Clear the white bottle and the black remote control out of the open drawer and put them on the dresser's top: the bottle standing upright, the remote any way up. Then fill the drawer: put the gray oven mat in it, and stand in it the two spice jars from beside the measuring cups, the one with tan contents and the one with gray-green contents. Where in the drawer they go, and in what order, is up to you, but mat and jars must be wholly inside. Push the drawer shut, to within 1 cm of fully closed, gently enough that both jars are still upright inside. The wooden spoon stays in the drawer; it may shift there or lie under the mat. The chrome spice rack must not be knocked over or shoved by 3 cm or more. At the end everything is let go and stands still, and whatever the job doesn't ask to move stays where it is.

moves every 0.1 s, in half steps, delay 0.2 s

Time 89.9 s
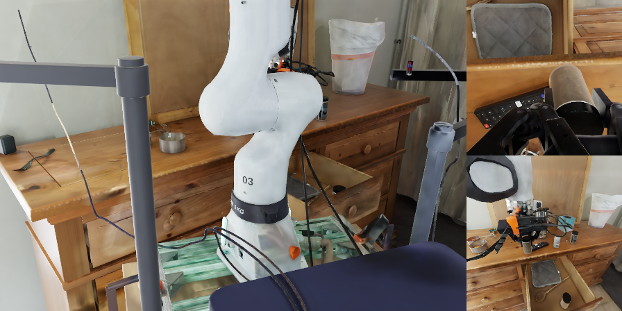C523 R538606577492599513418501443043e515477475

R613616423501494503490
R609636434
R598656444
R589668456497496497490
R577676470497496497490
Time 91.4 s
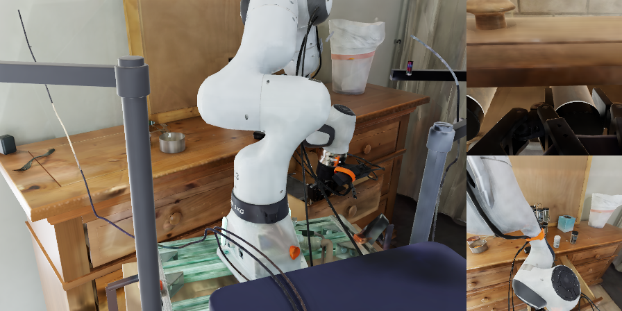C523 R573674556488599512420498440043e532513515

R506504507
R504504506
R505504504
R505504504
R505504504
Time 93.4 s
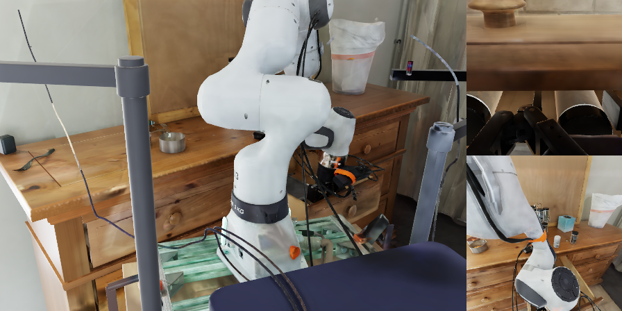C523 R575675558490598514420500440062e533514515

R497424490
R505382476498502506500
R509350463499504513500
R525362432500508522460
R541384404500510528460
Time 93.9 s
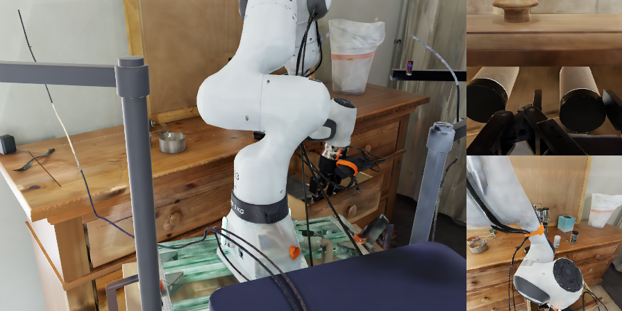C523 R578664558491599513420501440062e532507511

R553442385499510530460
R559490379498510527460
R548550403498504521460
R535592428498500514470
R509602473501496509479
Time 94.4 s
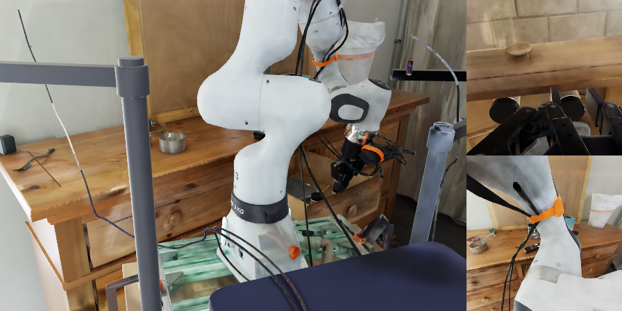C523 R589651541480597514416490447021e537497501

R490602513502496505489
R476578549503496503500
R471552568
R462532584511500504500
R455520596516506509500
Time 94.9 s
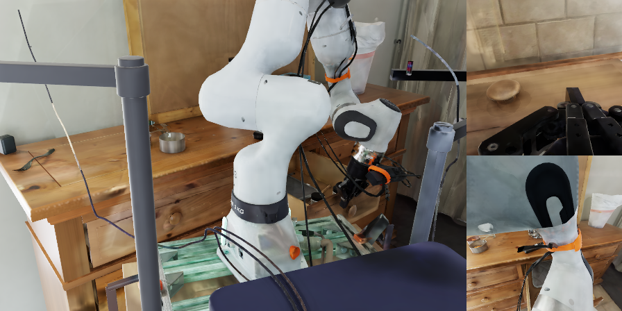C523 R586664538475596512418485445000e543503504

R442514606520510515500
R433512619522512520500
R427512628523512522500
R424512631523512524500
R423510633524512525500
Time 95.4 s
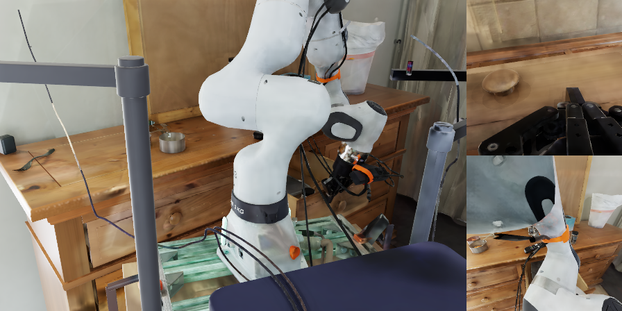C523 R576665552471593520416485447000e541506507

R423510633524512527500
R423508633524512527500
R425508634524512527500
R425506634524512527500
R424506635526514528500
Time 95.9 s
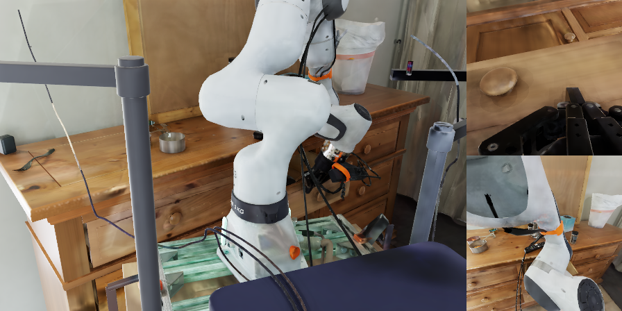C523 R561665570462587531416481450000e541509510

R425504634529514531500
R425504632530516532500
R438504617526512526500
R447506604522508520500
R463506586516504513500
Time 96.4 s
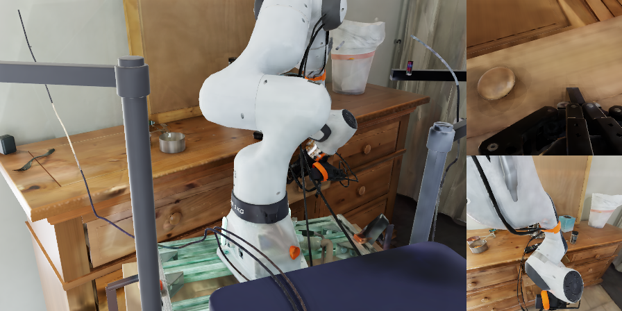C523 R547665588454577543415475454000e541514513

R473506573513502510500
R478506565512502507500
R479506558510504506500
R482508549509504506500
R486508540507504505500
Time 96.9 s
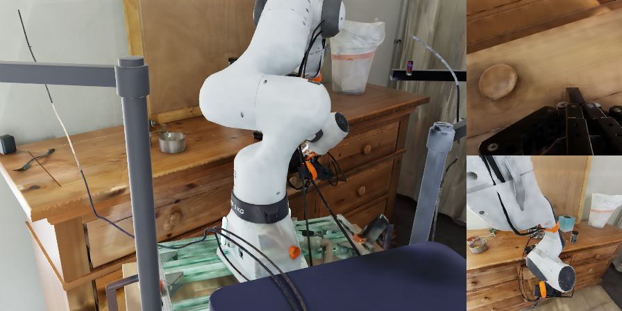C523 R542665597451574546416474453000e540518515

R491508533507504505500
R494508530505504504500
R495508528505504504500
R495508528505504504500
R494508526505504504500
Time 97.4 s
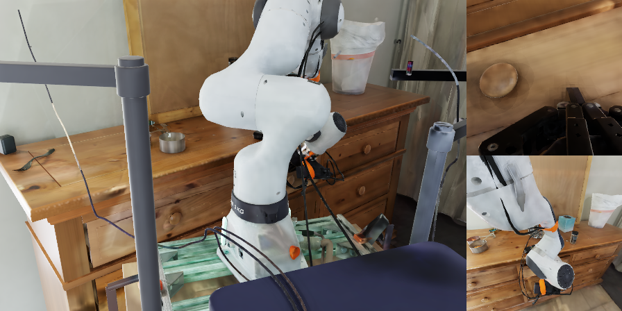C523 R541665599451573547416474453000e540519516

R494508519
R496506511
R494502509
R493498508
R493496508
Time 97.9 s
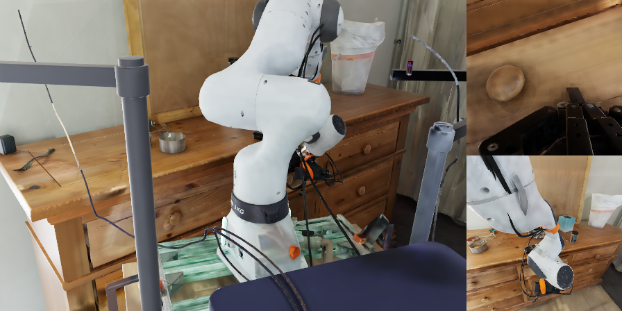C523 R542666601451572549415473455000e540521516

R493496508
R511492483504498501540
R529488460504498501540
R550470436504496501540
R567454413502496501540
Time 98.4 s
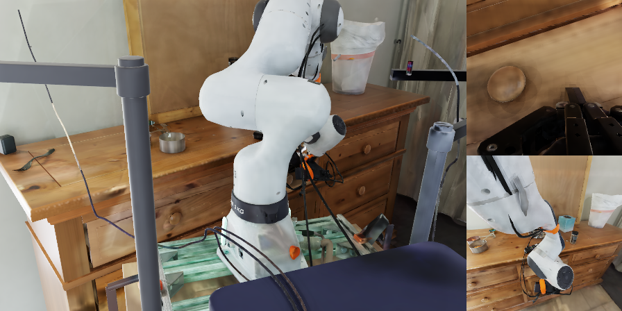C523 R542666601451572549415473455011e541520516

R566444406500496500540
R553438407500494500540
R527446422500492500540
R506460436498492499540
R496474447498492499531
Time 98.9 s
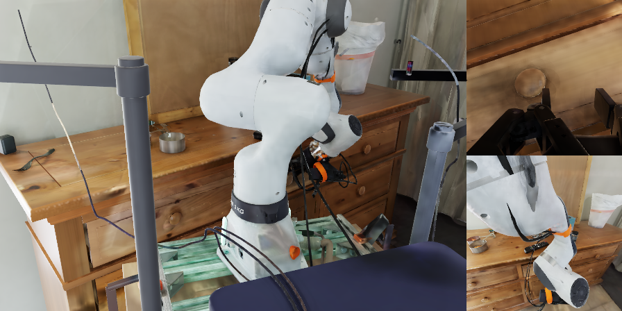C523 R554661594452570552414473456057e544517513

R492482451496490499521
R493486452496490499513
R495486455496492499500
R497486460498494499500
R498490467
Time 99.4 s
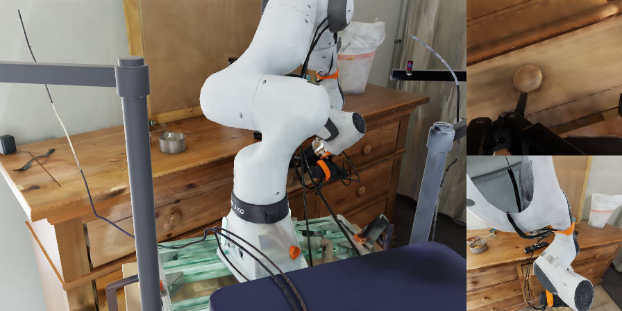C523 R553659592451571551415473455088e544513511

R499494476
R499500487
R500502496
R501504503
R500504506
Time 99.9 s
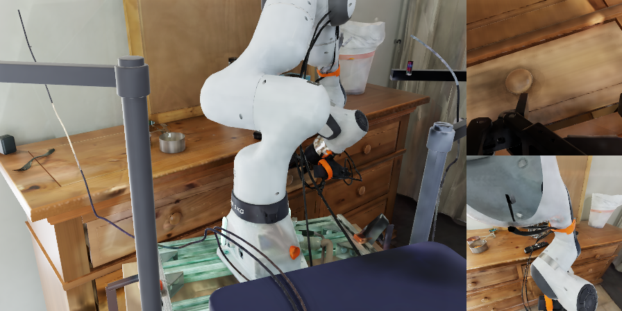C523 R553657587450571549416473453088e544510509

R501504507
R501504507
R501504507
R501504507
R501504507
R501504507
R501504507
R500506504
R500506504
R499508502
R499506502
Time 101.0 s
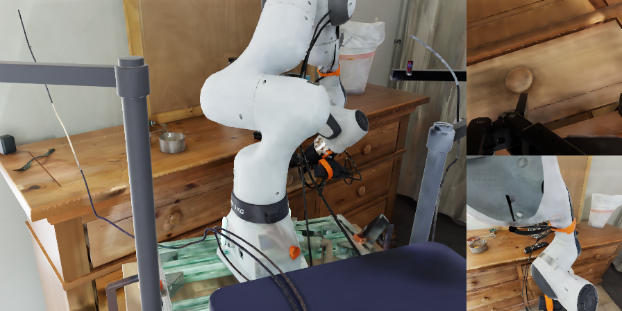C523 R553657587450571550416473453088e544510509

R499506502
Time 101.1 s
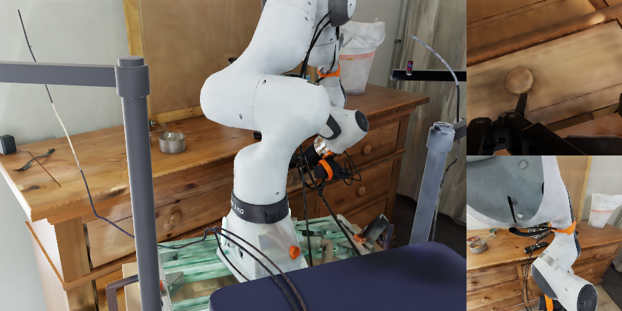C523 R553657588450571549416473453088e545511509

done
